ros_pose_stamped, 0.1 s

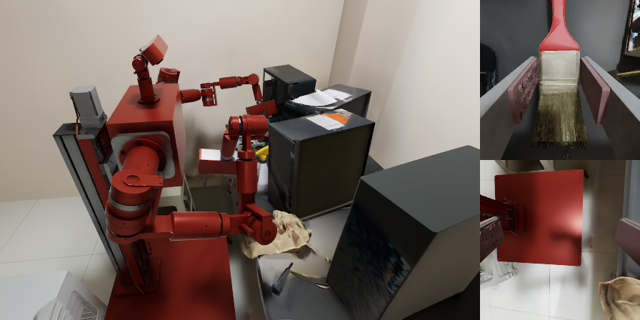R 197 -68 179, -15 34 -93, 99 1 -16, 94. L 505 496 60, 21 -36 -91, -96 -26 -11, 34. Camera 176 -795 776, 11 82 -56, 99 -13 0
right_pose: {position: {x: 0.1970, y: -0.0683, z: 0.1791}, orientation: {x: -0.701, y: -0.686, z: -0.066, w: 0.181}}
right_gripper: {position: 0.0935}
left_pose: {position: {x: 0.5047, y: 0.4960, z: 0.0604}, orientation: {x: 0.770, y: -0.601, z: 0.196, w: 0.079}}
left_gripper: {position: 0.0340}

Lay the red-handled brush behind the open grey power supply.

right_pose: {position: {x: 0.1989, y: -0.0700, z: 0.1776}, orientation: {x: -0.703, y: -0.685, z: -0.066, w: 0.178}}
right_gripper: {position: 0.0940}
left_pose: {position: {x: 0.5038, y: 0.4959, z: 0.0466}, orientation: {x: 0.771, y: -0.602, z: 0.193, w: 0.080}}
left_gripper: {position: 0.0000}
